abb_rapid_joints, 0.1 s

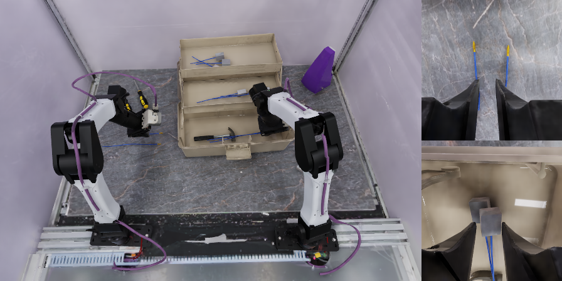R joints 19 118 89 -57 26 105, 401 -208 50, 19 -38 -90, -98 -10 -16, 33. L joints 4 108 75 -49 35 90, 377 261 64, 16 -57 -80, -99 -7 -14, 18. Camera -166 -18 943, 50 3 -86, 2 -100 -2
T_ROB_R: MoveAbsJ [18.7,117.8,88.6,-57.3,25.9,104.8], vmax, fine, tool0;
T_ROB_R: g_MoveTo 33.2;
T_ROB_L: MoveAbsJ [3.8,107.5,74.6,-48.5,35.1,90.0], vmax, fine, tool0;
T_ROB_L: g_MoveTo 18.0;

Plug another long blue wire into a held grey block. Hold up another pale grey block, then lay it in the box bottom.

T_ROB_R: MoveAbsJ [18.2,115.0,92.9,-64.5,26.5,105.9], vmax, fine, tool0;
T_ROB_R: g_MoveTo 39.1;
T_ROB_L: MoveAbsJ [4.1,108.2,74.6,-54.2,34.8,91.6], vmax, fine, tool0;
T_ROB_L: g_MoveTo 16.7;
